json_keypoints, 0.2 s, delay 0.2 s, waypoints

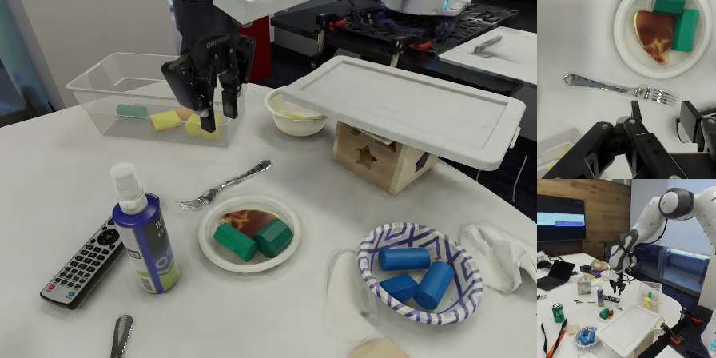R 620 72 170, 1 1 -100, 98 21 1, 42. Camera 844 420 405, -51 -57 -65, -74 67 0
{"arm": {"points": [619.2, 71.4, 290.3, 590.3, 65.4, 170.0, 650.4, 78.6, 170.6]}}

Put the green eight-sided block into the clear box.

{"arm": {"points": [622.9, 143.7, 276.3, 593.1, 138.9, 156.2, 653.4, 148.2, 156.4]}}
